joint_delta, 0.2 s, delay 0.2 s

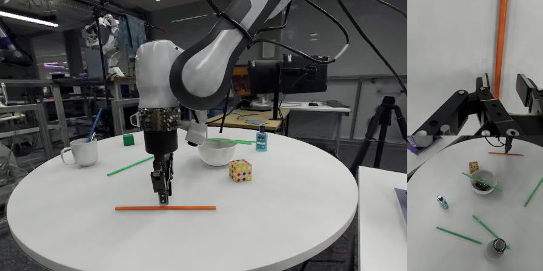R joints 9 34 20 -111 -16 142 3, 542 301 39, -1 0 -100, -58 81 1, 38. Camera 199 598 299, 58 -77 -24, -80 -60 -2

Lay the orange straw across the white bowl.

R507525491507488519509499
